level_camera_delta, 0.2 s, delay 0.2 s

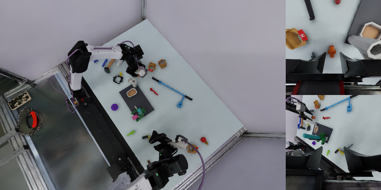R 92 762 -21, 13 58 80, 77 45 -45, 79. L -52 916 410, 36 88 -30, -65 1 -76, 51. Camera 955, 0 97 26, 100 0 0

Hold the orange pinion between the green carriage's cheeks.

R500500500500500500501 L504506502500498500501
